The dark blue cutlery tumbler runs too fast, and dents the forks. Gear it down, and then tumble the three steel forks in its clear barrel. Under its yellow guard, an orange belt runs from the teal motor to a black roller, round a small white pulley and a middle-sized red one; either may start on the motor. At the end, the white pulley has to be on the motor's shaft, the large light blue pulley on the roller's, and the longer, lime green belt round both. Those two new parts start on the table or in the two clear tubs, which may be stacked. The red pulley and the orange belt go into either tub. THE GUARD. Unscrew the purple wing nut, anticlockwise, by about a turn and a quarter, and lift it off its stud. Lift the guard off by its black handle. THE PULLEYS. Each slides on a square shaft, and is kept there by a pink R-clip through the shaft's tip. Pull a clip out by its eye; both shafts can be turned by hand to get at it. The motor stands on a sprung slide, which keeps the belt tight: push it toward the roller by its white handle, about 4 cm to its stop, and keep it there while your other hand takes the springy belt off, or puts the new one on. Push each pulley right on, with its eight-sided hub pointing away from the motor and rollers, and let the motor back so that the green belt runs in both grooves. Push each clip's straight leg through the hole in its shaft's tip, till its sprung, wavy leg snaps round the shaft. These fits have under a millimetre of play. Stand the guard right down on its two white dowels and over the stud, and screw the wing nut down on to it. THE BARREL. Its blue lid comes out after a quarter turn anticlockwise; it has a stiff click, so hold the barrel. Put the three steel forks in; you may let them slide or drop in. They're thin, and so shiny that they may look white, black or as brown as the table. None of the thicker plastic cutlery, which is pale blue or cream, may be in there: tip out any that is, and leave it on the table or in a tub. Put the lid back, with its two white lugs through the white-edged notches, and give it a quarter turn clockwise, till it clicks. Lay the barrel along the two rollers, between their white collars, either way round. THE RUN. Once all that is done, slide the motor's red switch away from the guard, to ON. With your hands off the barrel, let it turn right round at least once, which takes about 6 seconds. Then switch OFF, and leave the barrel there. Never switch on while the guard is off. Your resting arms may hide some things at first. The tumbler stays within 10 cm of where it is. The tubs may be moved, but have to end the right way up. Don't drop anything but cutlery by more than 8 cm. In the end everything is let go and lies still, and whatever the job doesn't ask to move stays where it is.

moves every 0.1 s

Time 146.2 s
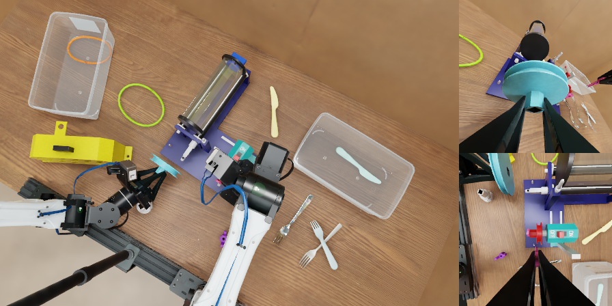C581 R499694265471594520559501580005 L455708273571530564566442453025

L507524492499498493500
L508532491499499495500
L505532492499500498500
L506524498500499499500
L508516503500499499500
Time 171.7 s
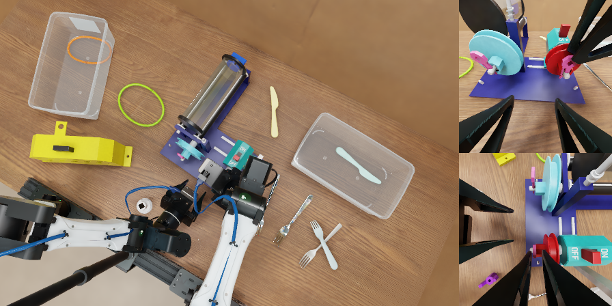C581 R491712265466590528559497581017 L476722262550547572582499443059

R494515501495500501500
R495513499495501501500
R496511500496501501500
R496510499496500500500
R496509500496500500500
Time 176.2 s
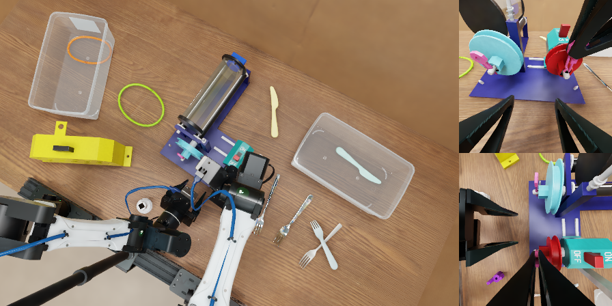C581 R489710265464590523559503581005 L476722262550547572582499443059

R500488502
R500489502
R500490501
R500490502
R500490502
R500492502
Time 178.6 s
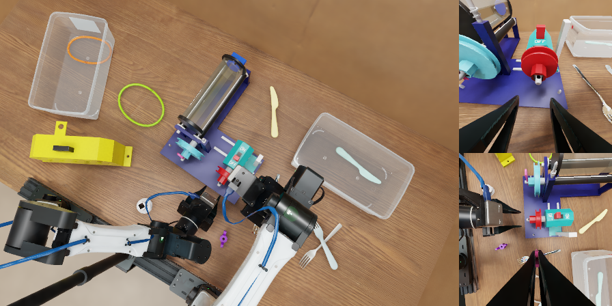C581 R509691257468591526561499579005 L489722259550547573582500443045

R502507501500497502496 L515495517
R502507501499498503496 L514496519
R502507501499498503496 L514497516
R502507501499499503496 L514497513
R502507501 L513497509
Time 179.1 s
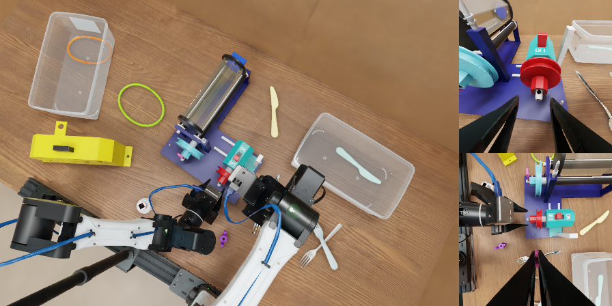C581 R510692257466591525559500580005 L491722264549546574583500445045

R501504500 L512497509
R500502500 L512498509
L513498510
L513497511
L512497509
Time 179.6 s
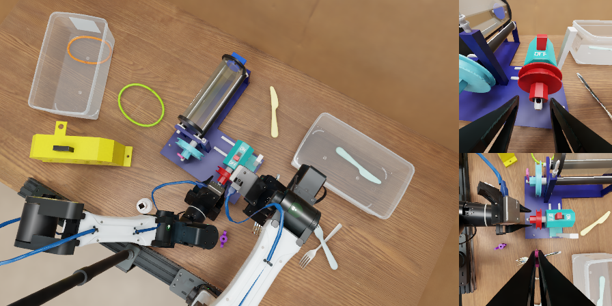C581 R510692257465590525559501581005 L493722266549546574583500444045

L511497507
L509497505
L509497504
L508497504
L508497504
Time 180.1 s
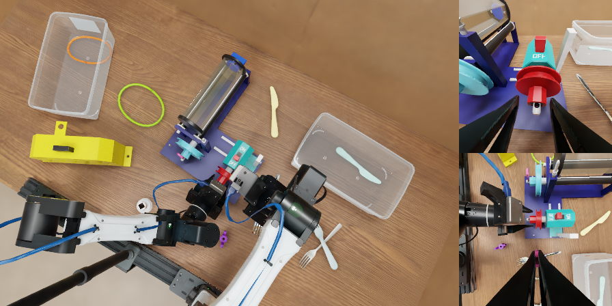C581 R510692257465590525559501581005 L494722267550546574583500444045

L506498504
L504499502
L502500500
hold
hold
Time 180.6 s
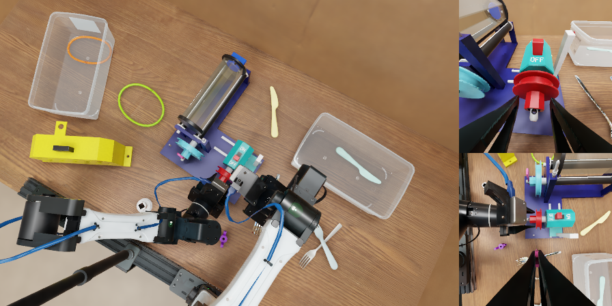C581 R510692257465590525559501581005 L496721267550547573582499443045

hold
L500500500500499500495
L500500500500499500495
L500500500500499500495
L498501501500499500495
L498500501500499500495
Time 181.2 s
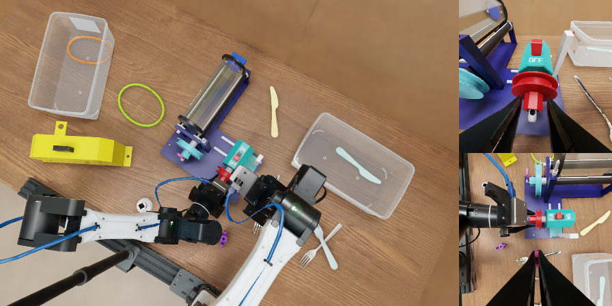C581 R510692257465590525559501581005 L496721267551547573582499443036

L498500500500499500495
L499500500500500500495
L499499500500500499495
L499499500500500499495
L499499500500500499495
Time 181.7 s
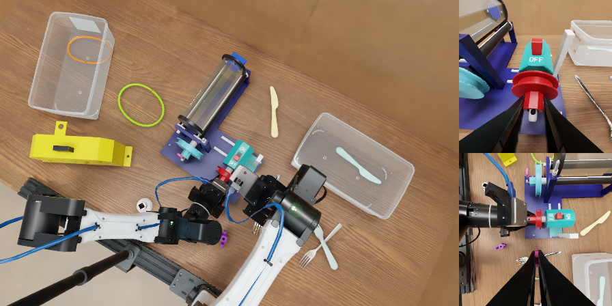C581 R510692257465590525559501581005 L496721267550547573582500443027

L499500500500500500495
L499500500500500500495
L499500500500500500495
L499500499500500500495
L499501500500500500495
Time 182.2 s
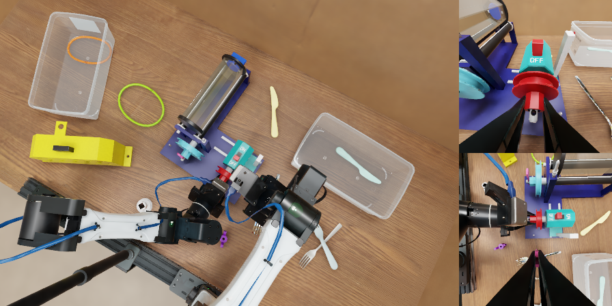C581 R510692257465590525559501581005 L496721268550547573583500443024

L499500500500500500509
hold
hold
hold
L497501494
L494501488
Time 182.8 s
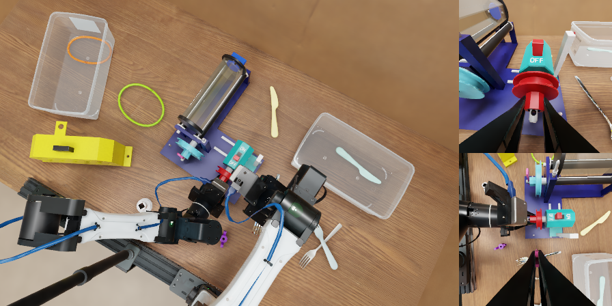C581 R510692257465590525559501581005 L496721268550547573583499444024

L491501487
L489501484
L488501482
L488501482
L488501482
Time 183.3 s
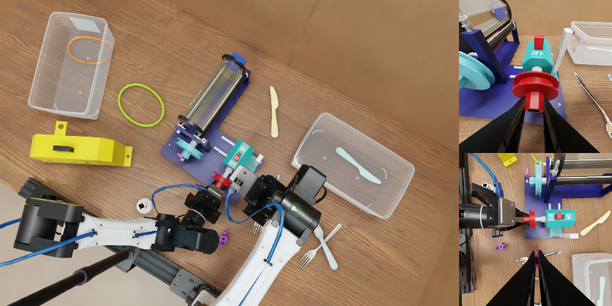C581 R510692257465590525559501581005 L493721263549546574583499445024

L488500483
L489500483
L490500485
L491499487
L491499489
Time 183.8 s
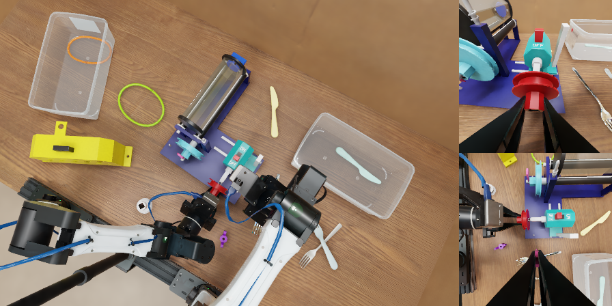C581 R510692257465590525559501581005 L490722259549546574583499445024

L491498489
L491497489
L495494491
L497492493
L498491496
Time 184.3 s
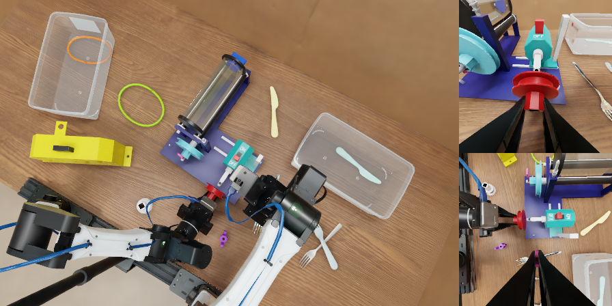C581 R510692257465590525559501581005 L488724256549547573583500444024

L498490497
L498490497
L498490497
L499491498
L500493500
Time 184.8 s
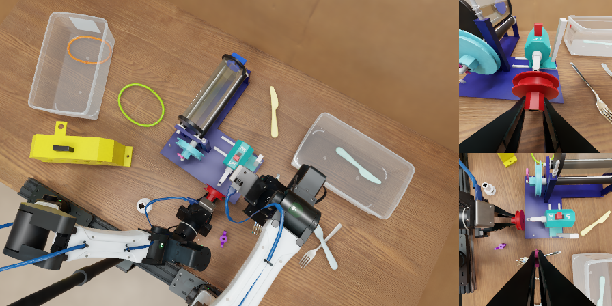C581 R510692257465590525559501581005 L487722255550547573583499444024

L499497501
hold
hold
hold
L500500500500501500506
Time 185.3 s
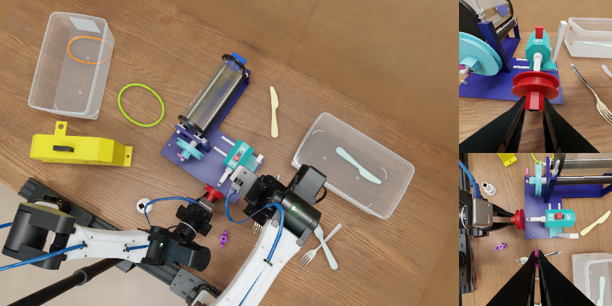C581 R510692257465590525559501581005 L487722255550547573583500444024

hold
hold
L502499499
L502499499
hold
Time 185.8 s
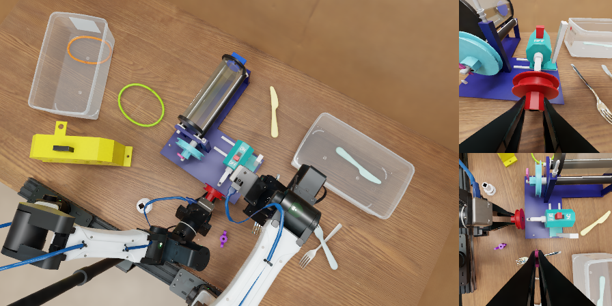C581 R510692257465590525559501581005 L487722255550546573583499444024

hold
hold
hold
L491489500499500502500
L481478500499499503500
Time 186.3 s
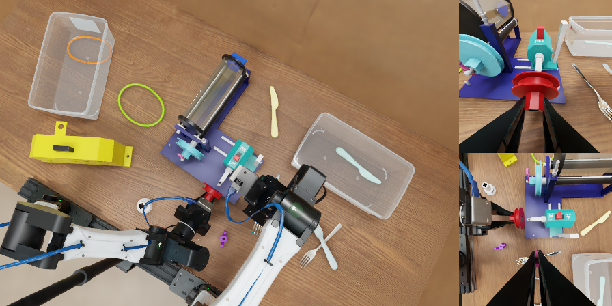C581 R510692257465590525559501581005 L485720256549547573582503443024

L478457506498497504500
L481444511496495503500
L486436515494494501500
L491430516493493498500
L483437525491491498500
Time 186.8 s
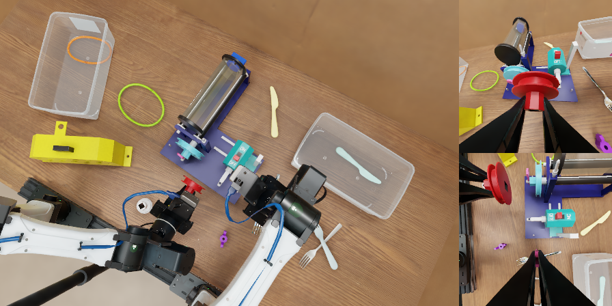C581 R510692257465590525559501581005 L473697260539554575583516446024

L475447531489490499500
L472465532487490499500
L474478529486491498500
L475488526487492499500
L484494518490494500500
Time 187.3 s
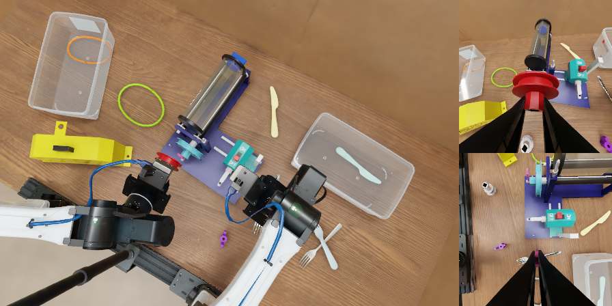C581 R510692257465590525559501581005 L460684273529564571588512454024

L482498518490495500500
L477501521489495501500
L469501526488494503500
L474505519490496504500
L476509517490497505500
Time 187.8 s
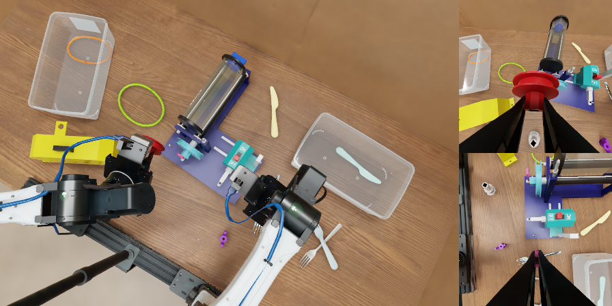C581 R510692257465590525559501581005 L450681282524571566592505461024

L472513519489497506500
L466512525488495507500
L475509517490497505500
L476509516489498505500
L473510518488498505500
